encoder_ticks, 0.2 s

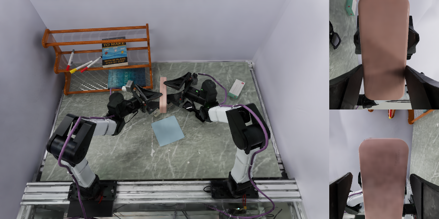R joints 19 111 54 56 -41 91, 406 -19 205, 50 86 -1, -2 0 -100, 91. L joints -23 102 41 59 34 -90, 357 19 203, 55 -83 -1, 2 0 100, 69. Camera -135 4 952, 50 -1 -86, -1 -100 1
2266,3309,2661,2685,1582,3083,91,1791,3204,2514,2723,2431,1025,69

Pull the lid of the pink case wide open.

2268,3308,2659,2688,1585,3080,50,1791,3203,2514,2723,2427,1026,28
